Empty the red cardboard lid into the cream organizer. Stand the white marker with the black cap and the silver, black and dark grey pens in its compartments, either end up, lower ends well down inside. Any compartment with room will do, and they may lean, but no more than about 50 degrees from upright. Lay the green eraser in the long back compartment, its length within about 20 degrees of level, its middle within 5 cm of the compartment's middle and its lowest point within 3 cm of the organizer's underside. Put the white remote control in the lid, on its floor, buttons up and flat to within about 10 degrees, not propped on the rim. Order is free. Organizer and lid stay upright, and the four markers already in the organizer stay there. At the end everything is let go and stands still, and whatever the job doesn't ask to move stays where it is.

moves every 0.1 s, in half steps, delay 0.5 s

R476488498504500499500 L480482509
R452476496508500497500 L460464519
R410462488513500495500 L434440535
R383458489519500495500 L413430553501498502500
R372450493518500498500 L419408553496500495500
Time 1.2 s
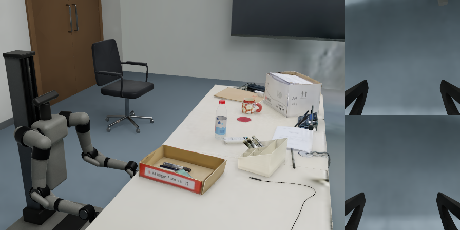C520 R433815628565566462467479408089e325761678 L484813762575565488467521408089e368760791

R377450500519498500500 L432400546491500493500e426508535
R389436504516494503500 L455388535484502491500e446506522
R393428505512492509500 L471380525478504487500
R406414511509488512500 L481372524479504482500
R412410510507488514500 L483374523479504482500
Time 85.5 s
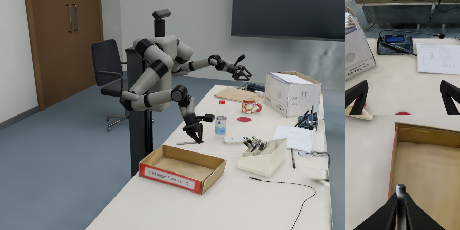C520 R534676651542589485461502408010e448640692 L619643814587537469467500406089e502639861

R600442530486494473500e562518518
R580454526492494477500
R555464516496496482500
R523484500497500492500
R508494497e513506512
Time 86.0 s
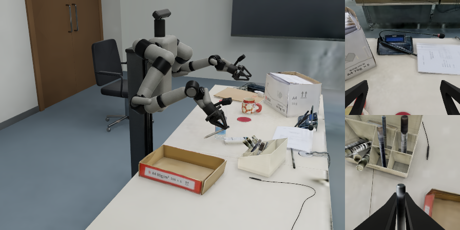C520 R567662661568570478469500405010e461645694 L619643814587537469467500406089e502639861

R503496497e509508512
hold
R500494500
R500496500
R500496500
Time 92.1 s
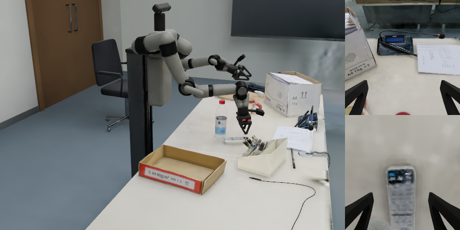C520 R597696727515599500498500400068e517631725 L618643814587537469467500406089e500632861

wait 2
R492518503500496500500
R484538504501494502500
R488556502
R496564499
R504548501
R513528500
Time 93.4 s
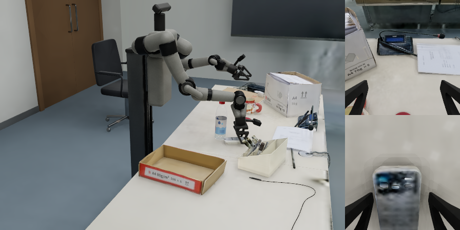C520 R595710726512599500500500400068e518630724 L618643814587537469467500406089e500632861

R498500505500500500484
R499500503500500500484
R498500501500500500484
R498500501500500500492
R499500503500500500492
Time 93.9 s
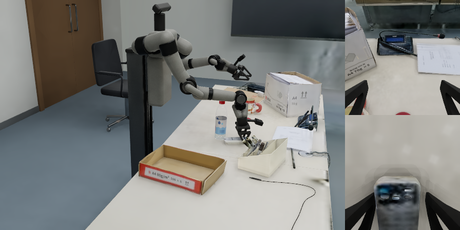C520 R597710726514599500500500400055e519629726 L618643814587537469467500406089e500632861

R501500502500500500492
hold
hold
hold
R500474489501494497490
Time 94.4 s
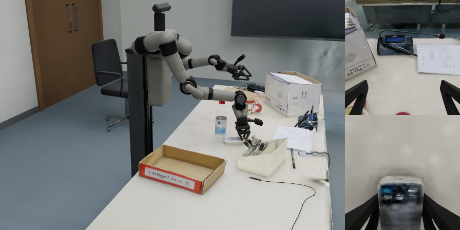C520 R597710727514599500501500400048e518630725 L618643814587537469467500406089e500632861

R503446480500486494490
R504402471501486480490
R503372467502490470490
R485370459501492468490
R463388450502494470490
R435436419500496483490
R419472393500500494490
R411496381
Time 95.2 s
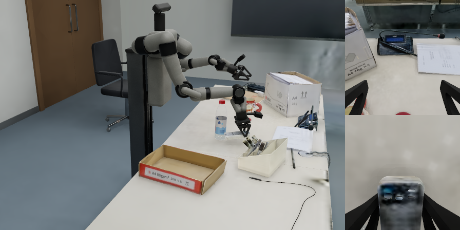C520 R597696724523597503508501400048e512633718 L618643814588537469467500406089e500632862

R411500388
R415498393
R415496388e402446423
R416498392e404436428
R413498387
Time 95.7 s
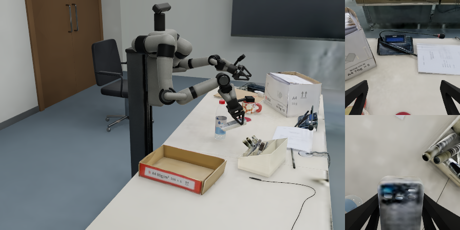C520 R585676706540591506512501401048e491637701 L618643814588537469467500406089e500632862

R412498391
R413502400499498503490
R412504402
R411506400
R414510408501500504490
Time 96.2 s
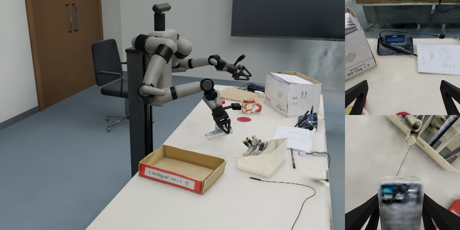C520 R564676678541591505511501401048e467627683 L618643814588537469467500406089e500632862

R422510418
R442508440
R460502455
R486498484
R497494492
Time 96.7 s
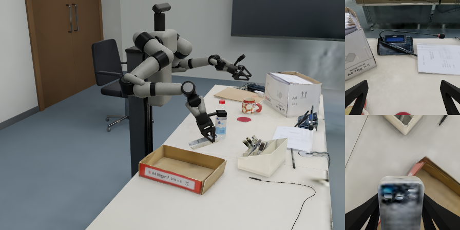C520 R541675647541591504510500401048e447615678 L618643814588537469467500406089e500632862

R504492501
R506492500
R506490500
R506490500
R506492498
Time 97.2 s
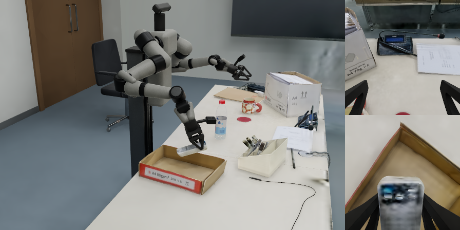C520 R531677637540592505509501400048e441613680 L619643814587537469467500406089e500632861

R504494501
R503496501
hold
hold
hold
R499518496498500507490
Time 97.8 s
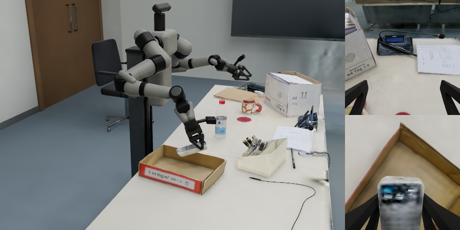C520 R531677637540592505510501400048e442613679 L619643814587537469467500406089e500632861

R498540494497500514490
R493574486496502525490
R494586477495502532490
R503544473492500520490
R521524469491500510490
R519546470491502512490
R507562495499502509490
R510552509
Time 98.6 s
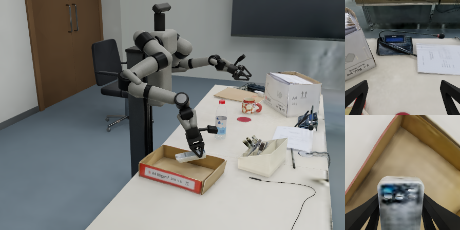C520 R528691639526596506511503401048e448611676 L619643813587537469466500406089e500632861

R511530502
R504518494
R503512501500500500521
R499508504503500501521
R499504504502502499515
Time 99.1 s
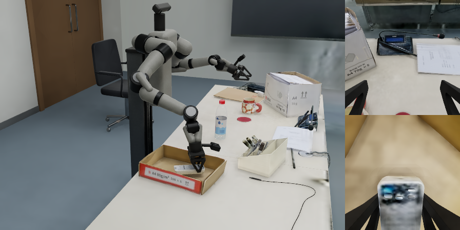C520 R528705635513599502511501401048e461612674 L619643814587537469467500406089e500632861

hold
R498504501
R498504501
R499504503
hold
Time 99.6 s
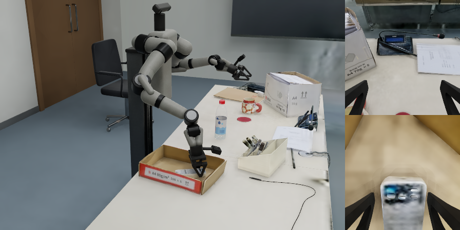C520 R529708634513599501511500401066e463615675 L619643814587537469467500406089e500632861

hold
hold
R498474501501500497500
R500448500502500493500
R498406494499498485507
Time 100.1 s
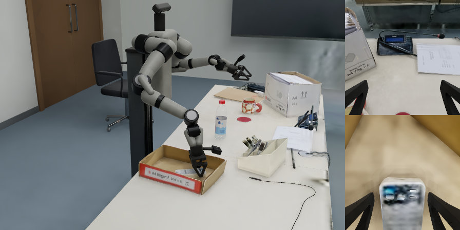C520 R530708634514599501511500401067e462614675 L619643814587537469467500406089e500632861

R493380492500500481507
R484394497500498481514
R474458511500496494511
R470476530508496493507
R480468528511498490506
R495450504503500486505
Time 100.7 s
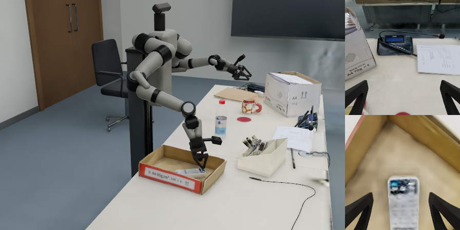C520 R533693634526597503509501400071e456610674 L619643814587537469467500406089e500632862

R495482510
R491504510
R495506508
R498502505
R498502505
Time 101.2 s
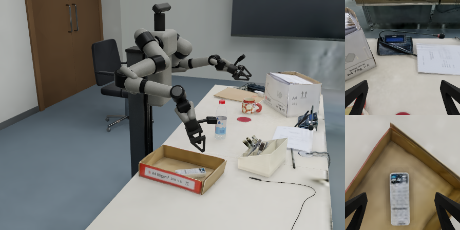C520 R532673633541591503510498401086e442608677 L619643814587537469466500406089e500632861

R498502505
R498502505
hold
hold
hold
hold
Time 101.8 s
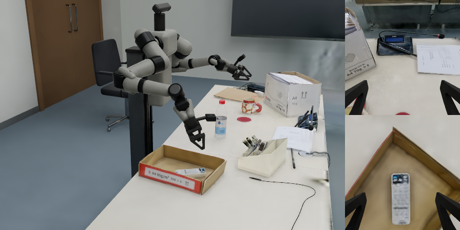C520 R531673633541591504510499401086e441609678 L619643813587537469466500406089e500632861

hold
hold
hold
hold
hold
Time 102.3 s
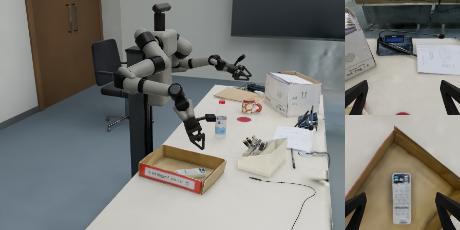C520 R531673634541591504511500401086e441609678 L619643813587537469466500406089e500632861

hold
hold
hold
hold
hold
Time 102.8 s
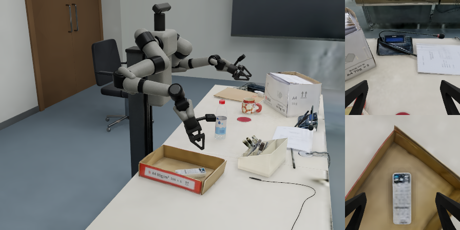C520 R530673634541591504511500401086e441609678 L619643813587537469466500406089e500632861

done
